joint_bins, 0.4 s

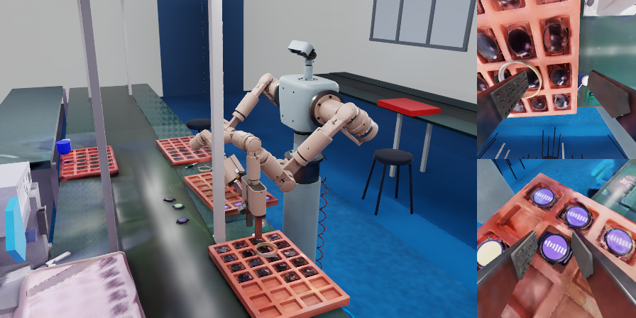R joints -47 97 55 -62 59 104 -88, 306 31 38, -44 46 -77, 73 68 -1, 47. L joints -128 -107 85 -102 26 138 15, 423 417 81, -2 1 -100, -3 -100 -1, 82. Camera 936 1682 851, -32 -88 -34, -94 34 0

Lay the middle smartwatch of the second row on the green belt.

128 128 129 129 129 128 126 89 128 128 128 128 128 128 128 254
